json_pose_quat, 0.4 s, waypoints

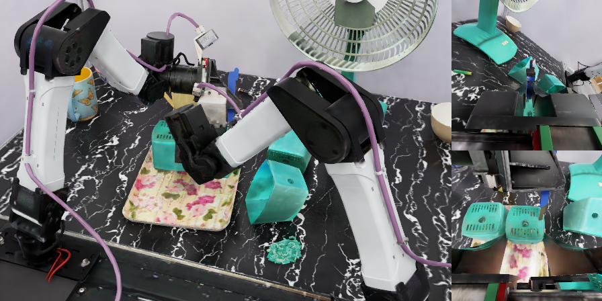R 320 92 72, 92 17 -35, 18 -98 0, 82. L 402 62 145, 26 -96 -8, -83 -27 50, 11. Camera -475 -183 714, 76 23 -61, 30 -95 0
{"right": {"position": [0.320, 0.092, 0.072], "rotation": [0.052, -0.817, -0.075, -0.569], "gripper": 0.082}, "left": {"position": [0.402, 0.062, 0.145], "rotation": [0.536, 0.680, -0.280, 0.415], "gripper": 0.011}}

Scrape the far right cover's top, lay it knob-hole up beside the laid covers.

{"right": {"position": [0.319, 0.094, 0.072], "rotation": [0.054, -0.817, -0.077, -0.569], "gripper": 0.041}, "left": {"position": [0.390, 0.091, 0.115], "rotation": [0.542, 0.697, -0.234, 0.407], "gripper": 0.000}}
